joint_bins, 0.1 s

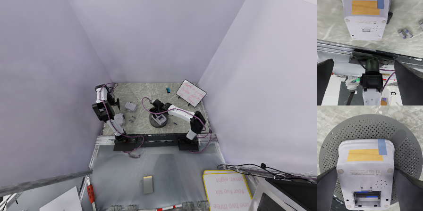R joints 54 96 73 -37 5 10, 235 3 122, 36 35 -87, 68 -73 -1, 86. L joints 24 111 97 -90 -1 3, 249 425 146, -22 -8 -97, 36 -93 0, 96. Camera -160 12 972, 50 -3 -87, 1 -100 3

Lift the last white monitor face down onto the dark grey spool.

128 128 127 129 128 128 121 128 128 128 128 128 128 255
